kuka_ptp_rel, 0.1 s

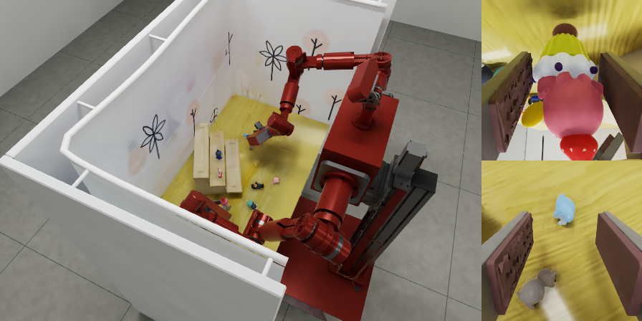R joints -11 104 -19 -81 45 99 127, 434 -168 63, 63 -30 -72, -43 -90 0, 37. L joints -117 -100 86 -96 -39 125 -100, 387 221 53, -14 -65 -74, 97 -23 1, 39. Camera 35 825 1302, 25 -54 -80, -91 -42 0

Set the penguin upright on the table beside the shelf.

R: GRIP(35.2)
L: PTP_REL {A1 -0.05, A2 -0.18, A3 0.14, A4 -0.12, A5 0.00, A6 0.04, A7 -0.17}
L: GRIP(28.3)
